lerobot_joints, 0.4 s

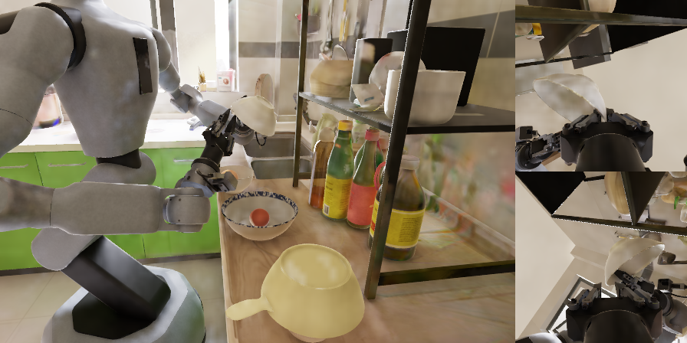R joints -52 50 -12 97 101 -30 -64, 347 9 249, 12 81 57, 37 50 -79, 26. L joints 63 -38 -4 -104 -112 33 56, 372 80 286, 24 -81 54, -35 44 83, 9. Camera 573 -773 392, -18 92 -35, 98 19 1
{"right_j1.pos": -52.4, "right_j2.pos": 49.9, "right_j3.pos": -12.1, "right_j4.pos": 97.3, "right_j5.pos": 100.8, "right_j6.pos": -30.2, "right_j7.pos": -63.6, "right_grip.pos": 29, "left_j1.pos": 62.8, "left_j2.pos": -37.6, "left_j3.pos": -3.6, "left_j4.pos": -103.6, "left_j5.pos": -111.9, "left_j6.pos": 33.3, "left_j7.pos": 56.1, "left_grip.pos": 10}

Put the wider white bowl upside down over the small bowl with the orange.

{"right_j1.pos": -48.4, "right_j2.pos": 49.8, "right_j3.pos": -16.3, "right_j4.pos": 99.8, "right_j5.pos": 105.6, "right_j6.pos": -28.0, "right_j7.pos": -58.7, "right_grip.pos": 29, "left_j1.pos": 62.8, "left_j2.pos": -37.6, "left_j3.pos": -3.6, "left_j4.pos": -103.6, "left_j5.pos": -111.9, "left_j6.pos": 33.3, "left_j7.pos": 56.1, "left_grip.pos": 0}
